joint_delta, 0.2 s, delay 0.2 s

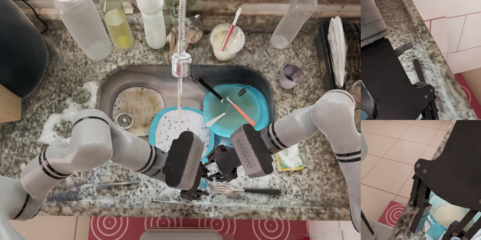R joints 53 87 -97 -69 -83 -101 103, 300 -70 230, -25 59 -76, 92 38 -1, 27. L joints -60 -94 103 89 88 88 -138, 260 -52 261, -19 -62 -76, -96 29 1, 30. Camera 223 3 909, 29 1 -96, 1 -100 0

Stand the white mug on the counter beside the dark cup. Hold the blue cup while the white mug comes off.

R489512492490489514497473 L510486513500517487508470
